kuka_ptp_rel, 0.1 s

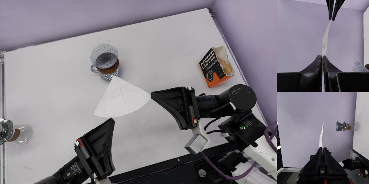R joints 18 58 40 20 -63 -87, 255 -79 343, 15 99 2, 1 2 -100, 1. L joints -46 47 34 22 21 81, 214 44 353, 39 -91 13, -4 -16 -99, 0. Camera 138 -3 781, 31 -8 -95, -25 -97 0

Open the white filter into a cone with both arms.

R: GRIP(0.2)
L: PTP_REL {A1 -0.18, A2 0.01, A3 0.52, A4 -1.76, A5 -0.10, A6 2.37}
L: GRIP(0.0)
